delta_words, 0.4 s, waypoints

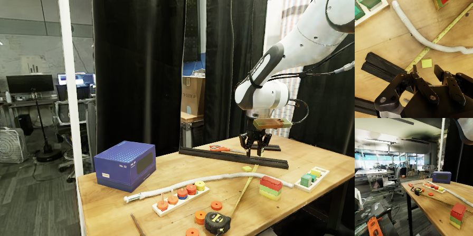R 319 365 807, -1 100 2, -98 -1 -18, 42. Camera 448, -1 24 97, 100 3 0

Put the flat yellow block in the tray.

R left 21 down 23 away 10 tipnear 1 ccw 10 tipright 1 open 1
